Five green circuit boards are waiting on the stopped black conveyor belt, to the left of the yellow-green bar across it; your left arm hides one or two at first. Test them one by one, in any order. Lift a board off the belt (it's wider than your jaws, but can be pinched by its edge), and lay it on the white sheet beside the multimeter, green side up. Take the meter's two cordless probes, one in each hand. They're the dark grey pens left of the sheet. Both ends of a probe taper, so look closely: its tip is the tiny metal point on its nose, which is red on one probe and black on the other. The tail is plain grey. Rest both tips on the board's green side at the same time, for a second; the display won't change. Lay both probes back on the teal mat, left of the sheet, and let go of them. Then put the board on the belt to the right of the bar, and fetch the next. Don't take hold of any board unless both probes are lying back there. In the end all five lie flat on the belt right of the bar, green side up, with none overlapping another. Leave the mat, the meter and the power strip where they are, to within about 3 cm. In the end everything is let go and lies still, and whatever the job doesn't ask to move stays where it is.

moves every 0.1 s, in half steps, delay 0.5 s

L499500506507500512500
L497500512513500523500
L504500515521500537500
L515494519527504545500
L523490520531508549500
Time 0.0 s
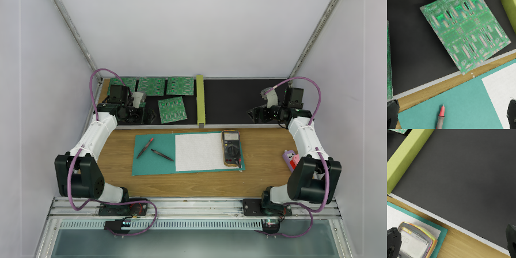C560 R569690388457566562588513546089 L447694383537579550592478468089

L524484521534510552500
L524482521534512552500
L524484521535512554500
L524482521535512554500
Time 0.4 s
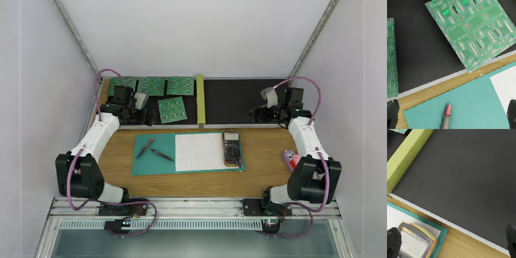C560 R569690388457566562588513546089 L448697383529581551594487467089

L526484520535510554500
L527484522534510552500
L529486521534510552500
L529488521534510552500
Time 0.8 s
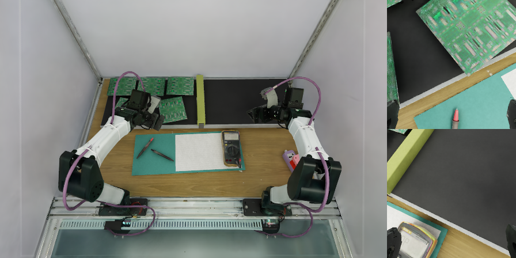C560 R569690388457566562588513546089 L454699383514581556590513459089

L530486519535510551500
L533482520535510551500
L533480520535508551500
L535478518535508551500
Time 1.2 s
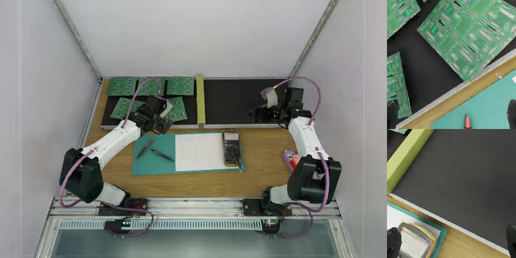C560 R569690388457566562588513546089 L461698383501576566580539454089

L534480517537508550500
L535480516537508550500
L537478514536508548500
L538476513535508544500
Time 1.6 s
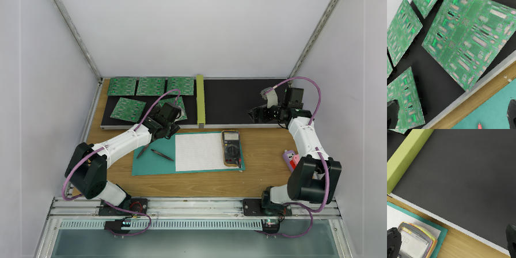C560 R569690388457566562588513546089 L468700384490566574563562453089

L536476510531506539500
L526476507529504533500
L521480507524502527500
L514484504517500522500
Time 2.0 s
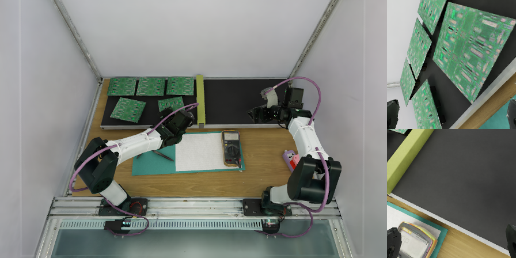C560 R569690388457566562588513546089 L476701384482552584538582457089

L512488503515500519500
L513492500512500519500
L510492500511500514500
L506496501507500512500
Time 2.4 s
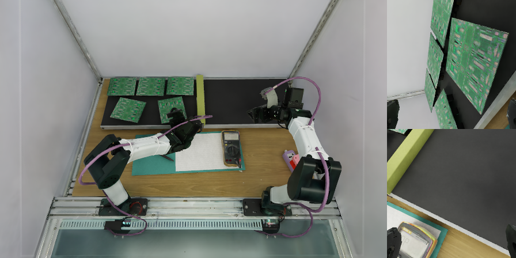C560 R569690388457566562588513546089 L481701384480541589522590463089

L503500500501500512500
L500498500502500509500
hold
L500494500
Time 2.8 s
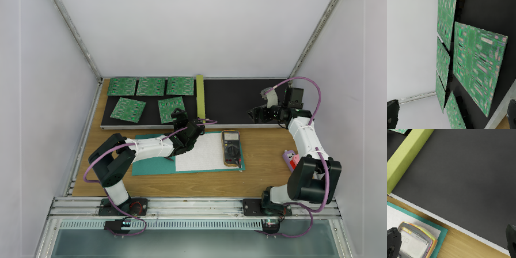C560 R569690388457566562588513546089 L483701385479536591512593466089

L500494500
L500494500
L500494500
L500494500
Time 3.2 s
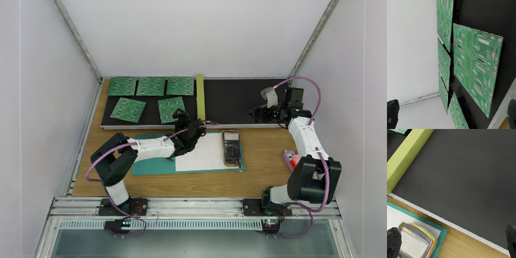C560 R569690388457566562588513546089 L484702384479535591507594466089

L501496502
L501496502
L501496502
L501496502
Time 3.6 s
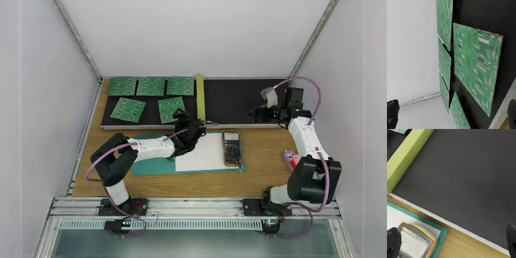C560 R569690388457566562588513546089 L484702384479535591506594466089

hold
hold
hold
L501506512502502493500
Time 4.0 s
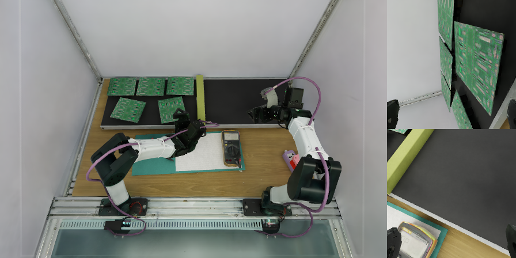C560 R569690388457566562588513546089 L483701384478534591505594467089

L502514522504502489500
L496530531506504488500
L490544533504504492500
L487540528501504494500
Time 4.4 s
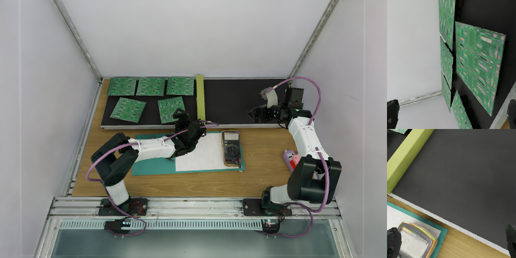C560 R569690388457566562588513546089 L483701384478533592506594467089

L489532524499504496500
L494524518499506496500
L493526513498506497500
L489530511494504499500
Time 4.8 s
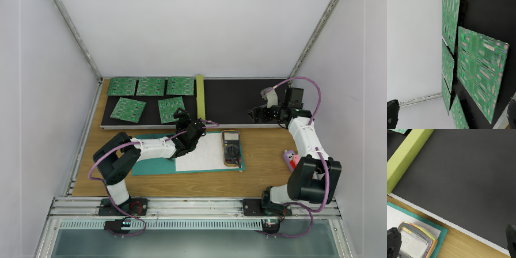C560 R569690388457566562588513546089 L484703386479531593509595470089

L490530510494504499500
L490526510494504499500
L489526506492504503500
L487526503491502505500
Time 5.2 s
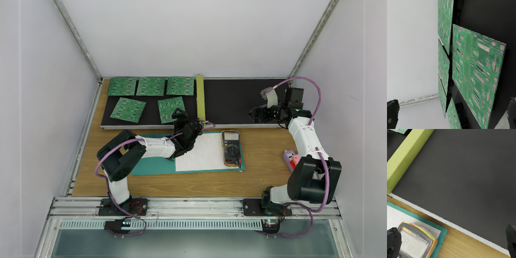C560 R569690388457566562588513546089 L482707389479530593509595471089

L490522500492502503500
L492522499492502503500
L492520499492502503500
L492520499492502503500
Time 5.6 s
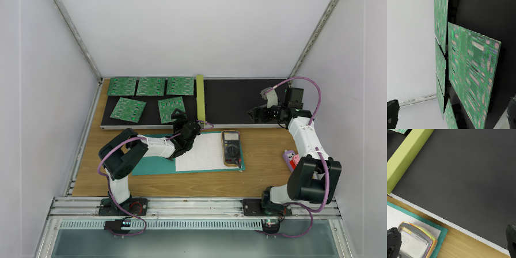C560 R569690388457566562588513546089 L481709390478531593509595471089

L490518500492502503500
L490518500492502503500
L493518501492502503500
L494516499494502502500
L499510498
L502506499
hold
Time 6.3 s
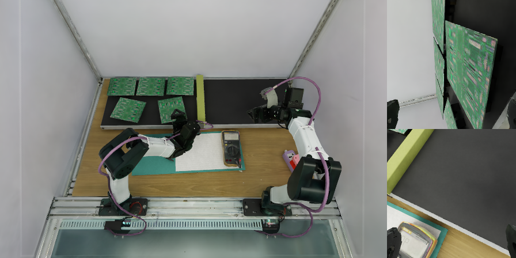C560 R569690388457566562588513546089 L480710390478531592508595470089

hold
hold
hold
hold
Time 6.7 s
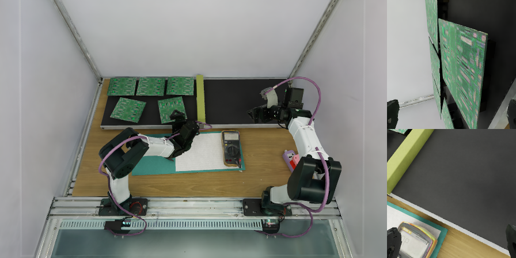C560 R569690388457566562588513546089 L479712390478533592506594467089

L501496512502502499500
L502494522502502496500
L503492520
L505488526503502495500
L511482527508504494500
L512480529508504494500
L511474530509502493500
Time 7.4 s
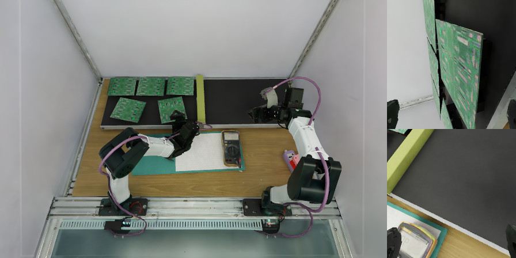C560 R569690388457566562588513546089 L479713390478534591505594466089

L511472530509502493500
L513470530508500491500
L512470529508500491500
L511472524509500493500
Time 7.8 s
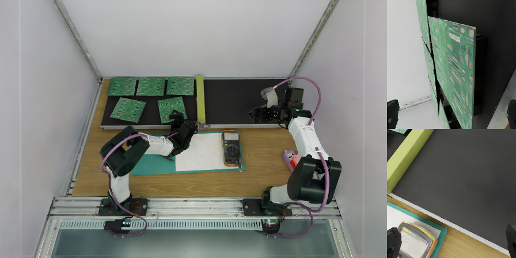C560 R569690388457566562588513546089 L477716392478536591504593464089

L509476518508500494500
L511478514508500494500
L513476513508500494500
L513474513508500494500
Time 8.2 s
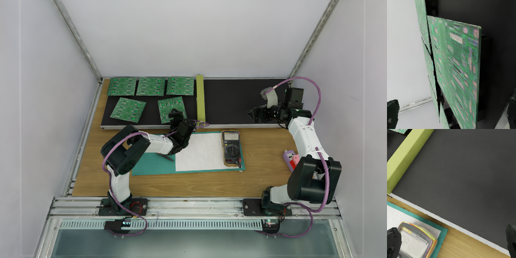C560 R569690388457566562588513546089 L476716395478536591503593464089

L513474513508500494500
L511476511508500494500
L509484508506500495500
L504490505
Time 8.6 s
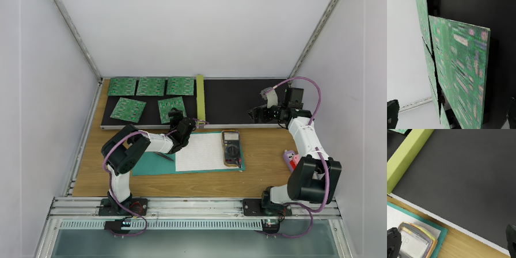C560 R569690388457566562588513546089 L476716395478536590503593464089

L501496502
hold
hold
hold
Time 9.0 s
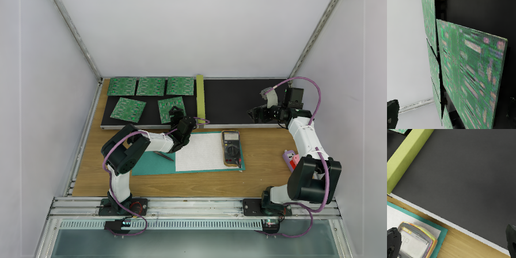C560 R569690388457566562588513546089 L477713397478535591505594466089

hold
L499500498500500500460
L499500498500500500460
L499500498500500500460
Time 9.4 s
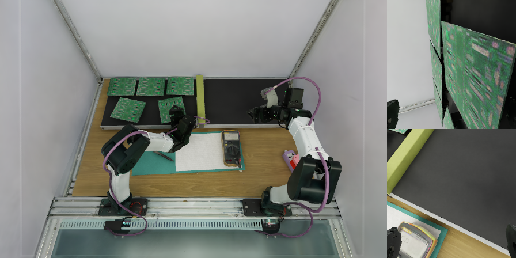C560 R569690388457566562588513546089 L478713397479533592506594467089

L500500500500500500460
L499500498500500500460
L499500498500500500475
L499500498500500500494
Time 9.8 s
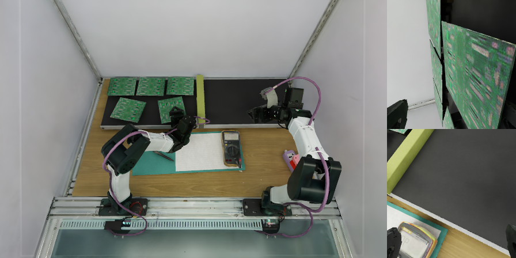C560 R569690388457566562588513546089 L478712397479533592506594467063

L499504498
L499506498
L500506497
R500506490499506496500 L500498490494500505498
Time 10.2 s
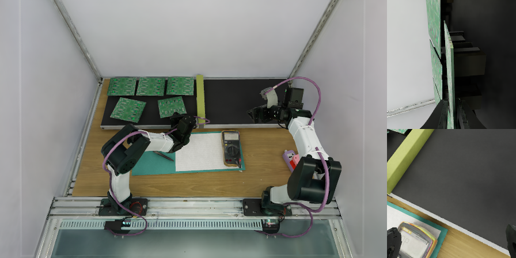C560 R569690388457566562588513546089 L478712397479533592507594468005

R501514482495512491500 L498490481490498510498
R497526454490520485486 L497472470487498516498
R493528437488526481486 L489458460485496520498
R498518446492524486491 L488462461486496518498
R497518441492524486484 L492448458493494513499
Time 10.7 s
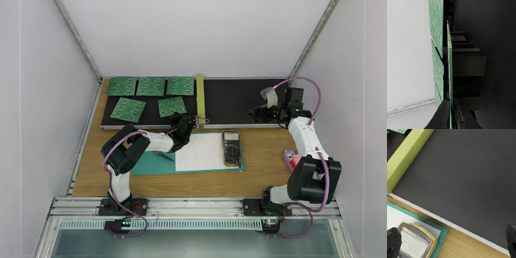C560 R569690388458566562588513546089 L478712398479533592507595468003

R496524437490526485484 L499426460501492507499
R489534422488526484490 L504408456505490503499
R482528422490524485487 L518410442512492499499
R487522429493524488487 L529418434516492495499
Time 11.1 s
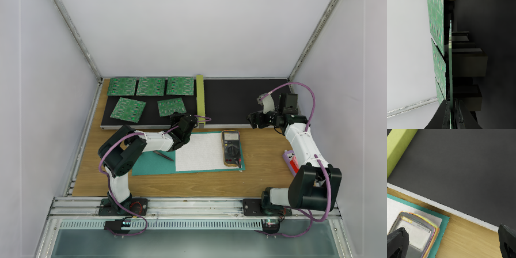C560 R567694382466572561591509541076 L478709395478536590503593463002

R489522437493522488491 L532436427518494494499
R489520447494518492492 L532456424515494496499
R491516459495516494492 L529464424513494500499
R490514465496514495495 L525466425514492502499
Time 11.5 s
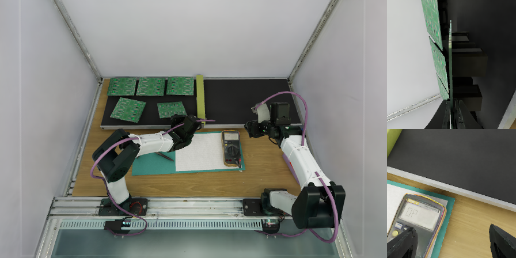C560 R564697371476576560594503534058 L480705389477540589497591458002

R490508477499510498500 L528462425514494502499
R489502486501506502500 L528462425516494500499
R490496497502504503500 L524466427515494503499
R494498499 L532474431516496498499
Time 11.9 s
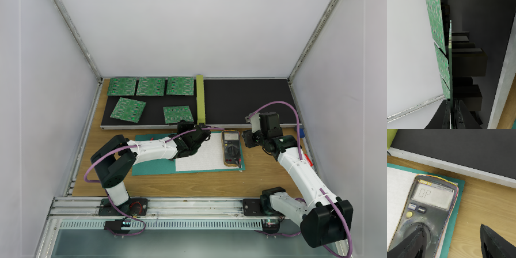C560 R559700362482578559595500530043 L488702378481539590494591459002

L538480435518496494499
L544482440520496490499
L528478461518494491499
L523496471519494488499
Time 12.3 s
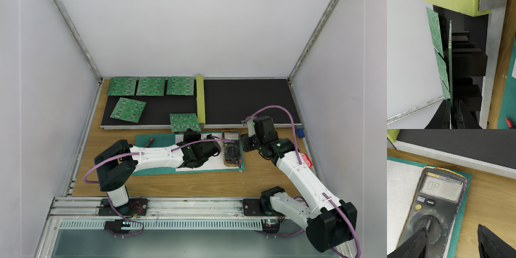C560 R556700358482579559596499529041 L496700366485539591493591460002

L520514480519494482499
L530532479520496480499
L524522486519496482499
R500496503 L513526494519496488499
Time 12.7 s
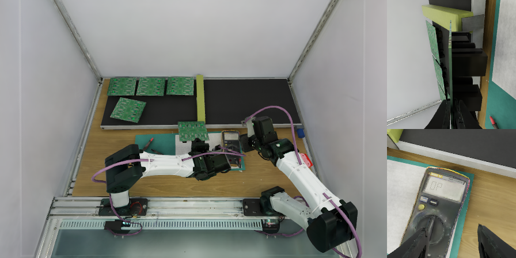C560 R555700358482579559596500529041 L505701355489539591496592460002

R500496503 L497526505517494492499
R498496504 L489530511516494495499
R500498503 L487522510516494498499
L488516507514496502499
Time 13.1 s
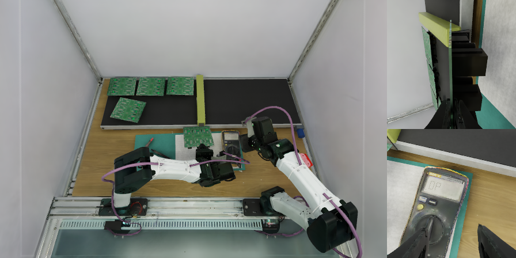C560 R555700358483579559596500528041 L510707351492539592502592461002

L488508507515496503499
L484508505513496507499
L481510505513494510499
L479506506513494510499
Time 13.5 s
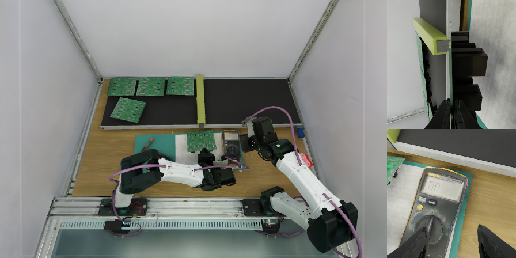C560 R555700358483578560596500528041 L512714349495539592506592462002

L479504506515494509499
L481508505512496509499
L478510504510496510499
L477510503510496510499
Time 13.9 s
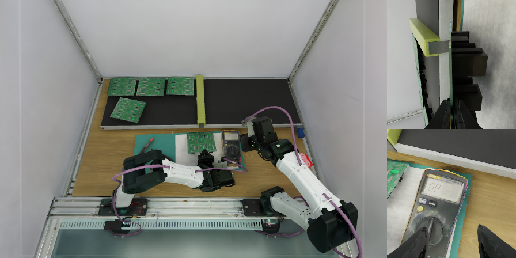C560 R555700358483578560596500528041 L513718349495539592506592462002

L477508503509496511499
L478508502509496511499
L478508502506496511499
L478506502506496511499
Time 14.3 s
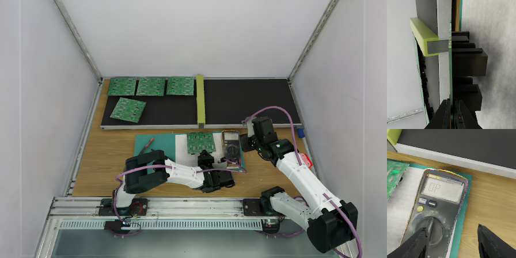C560 R555700358483578560596500528041 L512719350495537593505593463002

L478506502506496511499
L478506502506496511499
L481504502505496509499
L486502501503498508499
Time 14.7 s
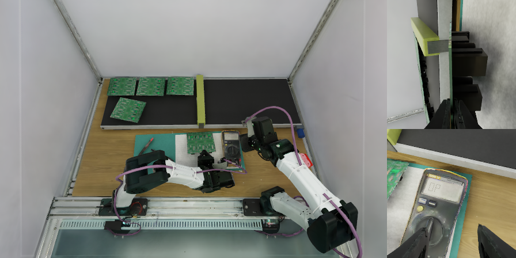C560 R555700358483578560596500528041 L512719350494536593505593464002

L490498500
L493498501
L496498501
hold
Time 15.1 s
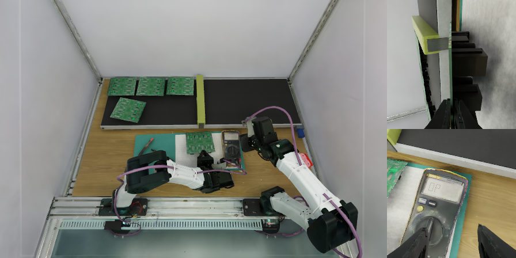C560 R555700358483578560596500528041 L511720350493534594503594466002

hold
hold
hold
hold
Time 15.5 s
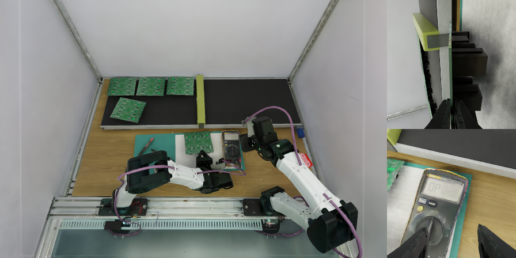C560 R555700358483578560596500528041 L510720350492533594503594467002

L501498502500500500514
L501498502500500500507
L501498502499500498505
L506496501
L507496499
L507496499
L507496499
L507496499501500494540
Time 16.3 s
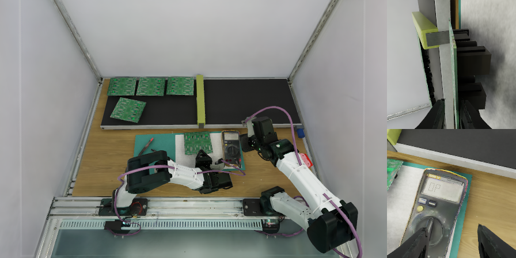C560 R555700358483578560596500528041 L509720350491533594500594467010

L507496499501500494540
L507496499501500494540
L507496499501500494540
L507496499501500494536
L506496501501500494518
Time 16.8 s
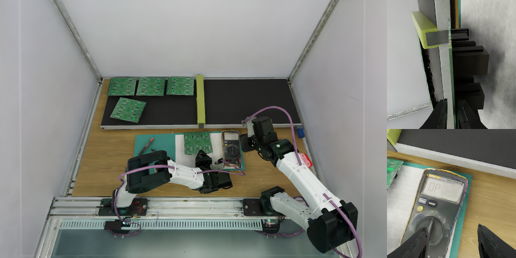C560 R555700358483578560596500528041 L509720350490533594499594467015

L506496501
L506496501
L504498499
hold
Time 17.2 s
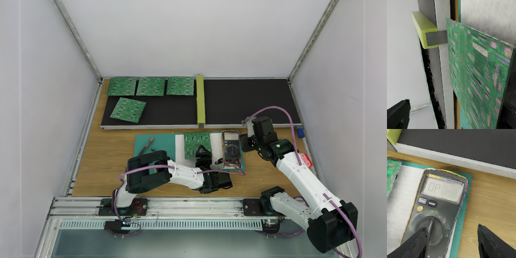C560 R555700358483578560596500528041 L509720350490533594499594467078

L493500485501500507500
L484504470500500516500
L479504450495498519500
L481502434492498519500
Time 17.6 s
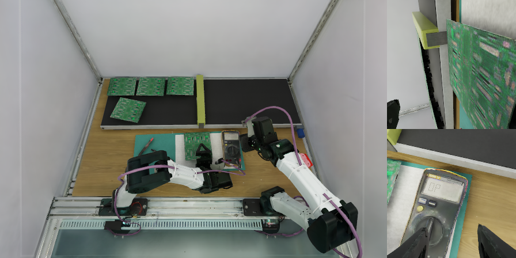C560 R555700358483578560596500528041 L509720350491533594501594467088

L485484436487496506500
L481472444479492496500
L479460470475486484495
L484444487473482473495
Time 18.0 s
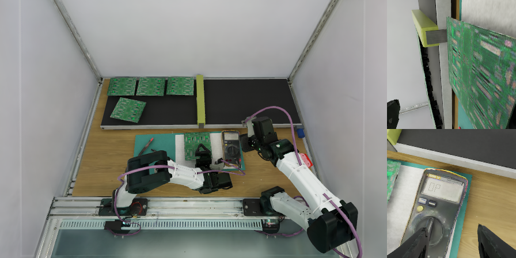C560 R555700358483578560596500528041 L508720349490533594502594467088

L485444494473482463492
L482456494472484458495
R488500504 L466482499470488462493
R479500509503498500500 L454498500469492463500
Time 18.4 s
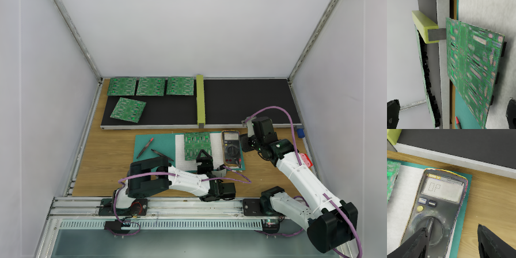C560 R555700358483578560596500528041 L510716341490537593505593464087

R455498510506492501500 L433520502467494468493
R436494512508490501500 L422532505466494466495
R421496509507486502500 L424536504465496469492
R414498507505486503500 L427538501466500473495
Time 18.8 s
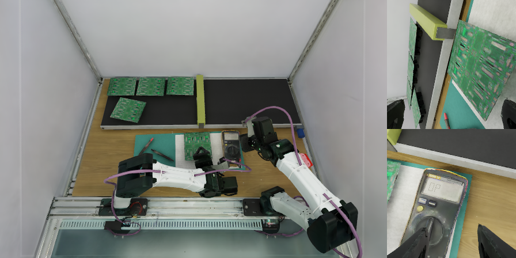C560 R555700358483578560596500528041 L510706340494547588528586457079

R415496508507488505500 L439538497469504476500
R412494508507486505500 L439540494470506481494
R409490508505484506500 L441540493470506481494
R407488507505482506500 L438540493468506482500
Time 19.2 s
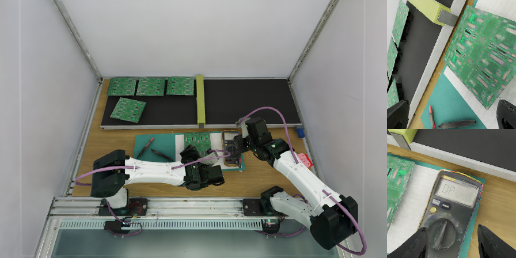C560 R548701357478578559593499536041 L499704342498557582548573450071

R429478513506490508500 L461536490474508490500
R425476511507488509500 L462538487473512488494
R418478509506484511500 L460542485472514487494
R400484502503478508500 L442546485469512483500
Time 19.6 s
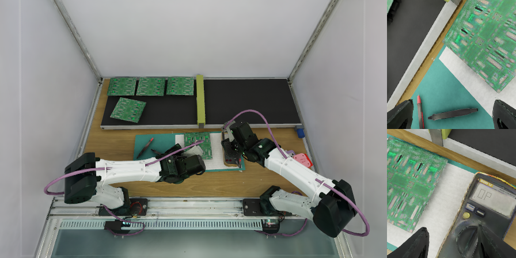C560 R534705355472579554588499548041 L486706344504566575560558445063

R420480505503484508500 L462534487474512487500
R417480501503482508500 L470534481473516485495
R414482501503480508500 L467542478469518483495
R399488498502476506500 L451550477465516482500
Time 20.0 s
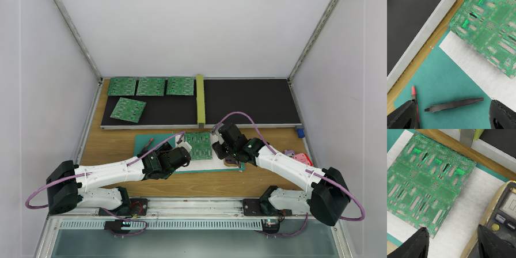C560 R524707353467580550582499557041 L477707345510571569567547442058

R391494494502472506500 L444540480469514476494
R393494493502472506500 L450538478469518473494
R395490493502474506500 L455540475469520473500
R394492494501472504500 L455536482470516475495
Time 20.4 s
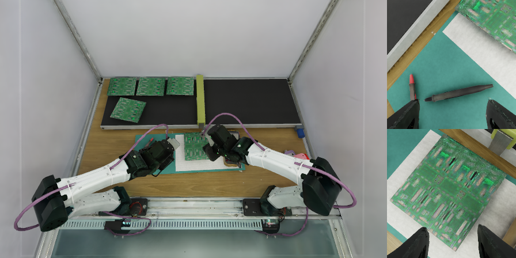C560 R514709351462581545576499565041 L468709346516576563572535440053

R393494493500472503500 L460532488472516474495
R403496493500474503500 L468528492476514476500
R414498491501478502500 L474522493480514478500
R429496490501480502500 L487518493484514482500
